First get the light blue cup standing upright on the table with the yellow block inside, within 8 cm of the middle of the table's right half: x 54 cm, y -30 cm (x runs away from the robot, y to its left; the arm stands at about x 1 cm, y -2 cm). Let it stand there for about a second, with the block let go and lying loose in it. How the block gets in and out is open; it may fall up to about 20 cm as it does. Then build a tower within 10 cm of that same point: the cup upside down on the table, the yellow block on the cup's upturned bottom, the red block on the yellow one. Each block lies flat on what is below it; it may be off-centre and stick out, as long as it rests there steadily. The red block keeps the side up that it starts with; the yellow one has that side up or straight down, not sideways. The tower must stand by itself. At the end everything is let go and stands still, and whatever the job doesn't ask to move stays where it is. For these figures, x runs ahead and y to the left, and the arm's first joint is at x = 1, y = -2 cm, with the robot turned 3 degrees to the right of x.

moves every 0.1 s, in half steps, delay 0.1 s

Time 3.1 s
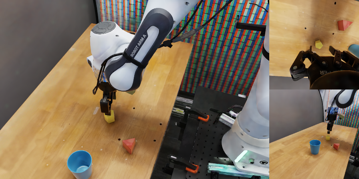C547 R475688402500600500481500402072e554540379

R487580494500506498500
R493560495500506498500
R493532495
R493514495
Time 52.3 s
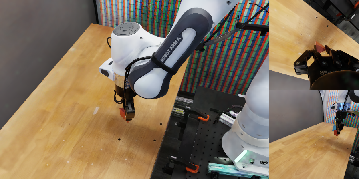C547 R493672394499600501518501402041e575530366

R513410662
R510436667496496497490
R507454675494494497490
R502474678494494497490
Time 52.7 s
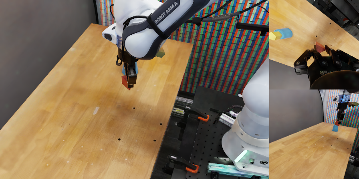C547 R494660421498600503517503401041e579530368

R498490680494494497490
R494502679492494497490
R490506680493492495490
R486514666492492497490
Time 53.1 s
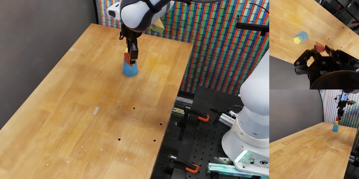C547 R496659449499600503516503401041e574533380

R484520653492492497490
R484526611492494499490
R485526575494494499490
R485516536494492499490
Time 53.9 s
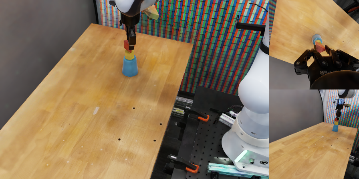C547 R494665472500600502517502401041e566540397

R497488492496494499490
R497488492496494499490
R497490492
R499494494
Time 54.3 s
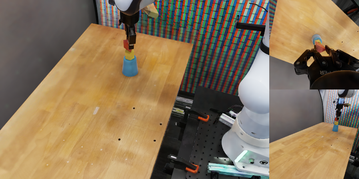C547 R494664471501600500519500402041e567540397

R501496496
R503498496
hold
hold
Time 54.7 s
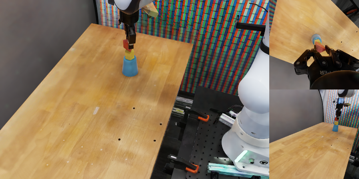C547 R494664471501600500520500402041e567540397

R501498496
R499498496
R501498496
hold
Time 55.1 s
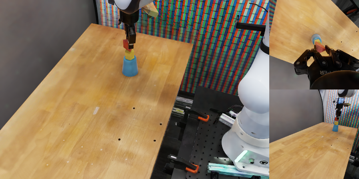C547 R494664471500600500520500402041e567540397

hold
hold
hold
R502508500
R500514502
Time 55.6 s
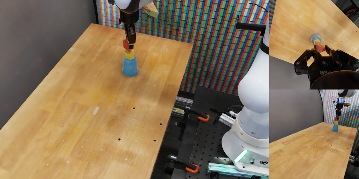C547 R494664471500600499519499402041e567540397

R499518504
R497522508
R495520509
R494516511
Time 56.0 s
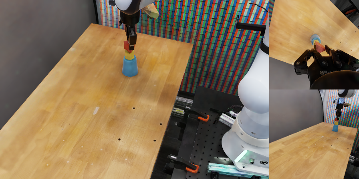C547 R495665470501600499520499402041e567540397

R492516513
R492514515
R492514515504500503529
R492514515504500503529
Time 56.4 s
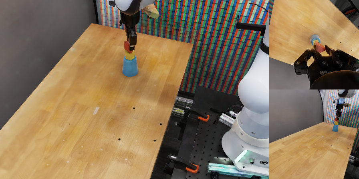C547 R495665470501600499520499402041e567540397

R494514513502500502529
R497510510502500500521
R499506508502500500513
R497500506
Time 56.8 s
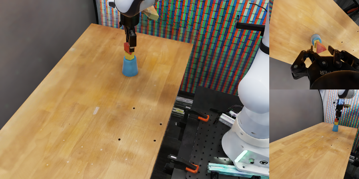C547 R494667471500600499519500402070e566541398

R499498504
R499496504
R500496502
hold
hold
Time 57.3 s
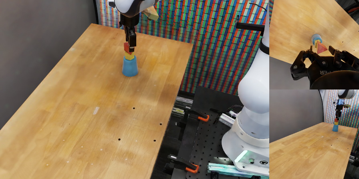C547 R494667471499600500519500402069e566541398

hold
hold
R500474498
R500448498
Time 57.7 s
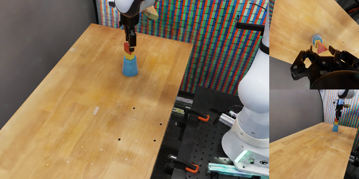C547 R494666472499600500520501402069e567540398

R503402496498500498512
R505364493498500498512
R504368488498500500511
R504390484
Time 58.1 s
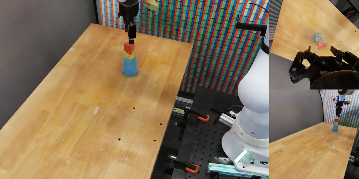C547 R494652474501600502520502402082e568538394

R503436478
R501472478494502501500
R499494480494502501500
R499502482492502501500
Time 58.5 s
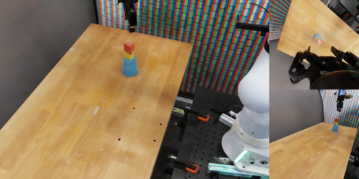C547 R494644474501600503520503402084e571536390

R497502481494502501500
R497500481493502503500
R496500485
R499500490
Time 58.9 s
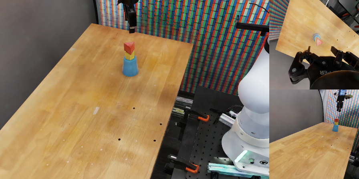C547 R494644472500600501519501402084e571536390

R501500494
R503498496
hold
hold
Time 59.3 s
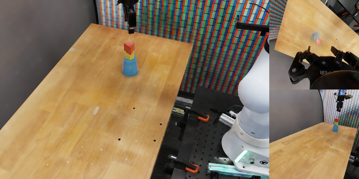C547 R494644471500600500519500402084e571536390

hold
hold
hold
hold
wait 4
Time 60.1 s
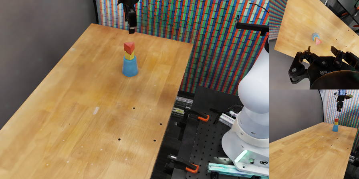C547 R494644471500600500519500402084e571535390

hold
hold
hold
hold
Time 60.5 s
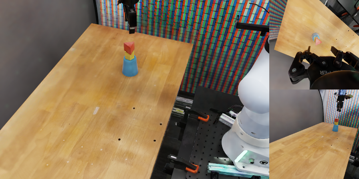C547 R494644471500600500519500402084e571535390

hold
hold
hold
hold
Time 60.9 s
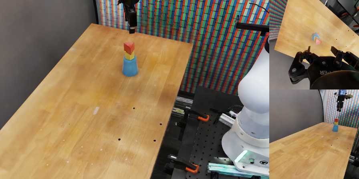C547 R494644471500600500519500402084e571535390

hold
hold
hold
hold
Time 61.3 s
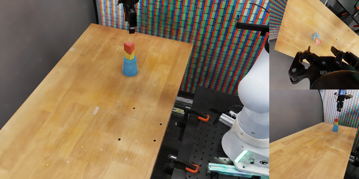C547 R494644471500600500519500402084e571535390

done
